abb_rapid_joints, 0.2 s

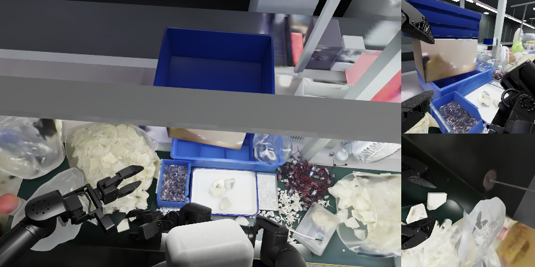R joints -37 -7 87 -88 2 19 24, 226 303 47, -4 82 -57, 88 29 36, 60. L joints 85 74 59 -124 -27 -25 7, 375 225 279, 58 -74 -32, -25 22 -94, 92. Camera 72 14 1265, 44 2 -90, 7 -100 1
T_ROB_R: MoveAbsJ [-36.7,-7.1,86.7,-88.1,1.7,19.2,23.6], vmax, fine, tool0;
T_ROB_R: g_MoveTo 60.2;
T_ROB_L: MoveAbsJ [85.4,74.4,59.4,-124.0,-26.7,-25.4,6.6], vmax, fine, tool0;
T_ROB_L: g_MoveTo 92.4;

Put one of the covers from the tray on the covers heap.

T_ROB_R: MoveAbsJ [-37.1,-7.9,86.4,-90.1,1.5,20.3,24.0], vmax, fine, tool0;
T_ROB_R: g_MoveTo 61.2;
